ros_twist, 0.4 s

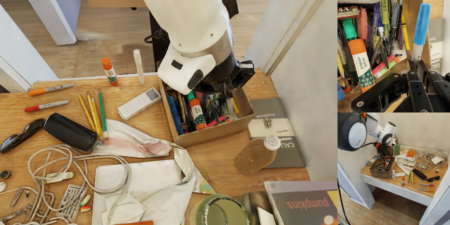R 669 176 149, -7 43 -90, 0 90 43, 10. Camera 928 43 553, -45 0 -89, -1 100 0

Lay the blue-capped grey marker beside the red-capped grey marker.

twist: {linear: {x: 0.001, y: 0.002, z: -0.004}, angular: {x: 0.00, y: 0.00, z: 0.01}}
gripper: {position: 0.000}
